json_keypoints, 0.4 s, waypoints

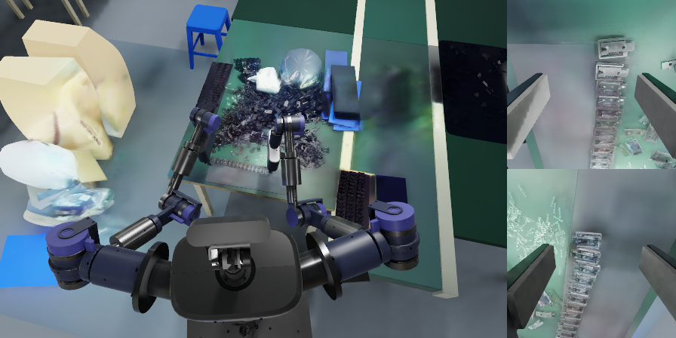R 491 -143 80, 1 6 -100, -100 8 -1, 61. L 553 129 72, -2 -5 -100, 97 -26 -1, 61. Camera -179 -49 1296, 47 -1 -88, -6 -100 -2
{"right": {"points": [489.0, -150.0, 200.1, 531.0, -145.7, 80.8, 450.6, -139.4, 80.0]}, "left": {"points": [555.1, 135.0, 191.7, 591.6, 118.7, 71.6, 513.6, 139.3, 72.2]}}

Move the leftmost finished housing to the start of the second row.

{"right": {"points": [490.7, -134.7, 191.0, 532.6, -133.3, 71.6, 453.2, -121.5, 70.9]}, "left": {"points": [565.7, 124.8, 186.4, 602.7, 110.5, 66.3, 524.3, 126.9, 66.9]}}
